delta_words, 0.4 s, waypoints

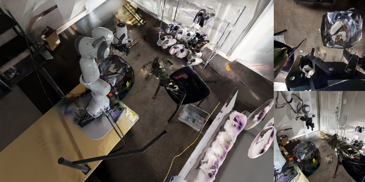R -115 1337 1143, 0 100 -1, -80 0 60, 88. Camera 1504, 1 88 48, 100 -1 0

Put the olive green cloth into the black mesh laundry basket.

R right 132 up 98 near 70 ccw 29 tipleft 1 open 1
